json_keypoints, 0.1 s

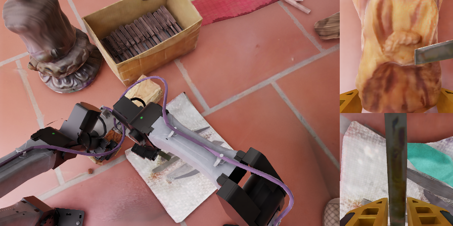R 226 26 60, 2 4 -100, 90 -43 0, 15. L 250 172 31, 34 -23 -91, -57 -82 0, 67. Camera 49 -37 793, 37 2 -93, 9 -100 1
{"right": {"points": [224.5, 20.5, 180.3, 210.8, 33.2, 60.5, 242.0, 18.4, 60.4]}, "left": {"points": [209.6, 200.0, 140.0, 225.2, 136.3, 30.5, 274.8, 207.9, 30.6]}}

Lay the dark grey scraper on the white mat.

{"right": {"points": [217.3, 4.4, 194.3, 206.0, 17.7, 74.6, 233.8, 4.9, 74.4]}, "left": {"points": [209.6, 199.9, 139.8, 236.8, 152.9, 30.3, 263.3, 191.2, 30.4]}}
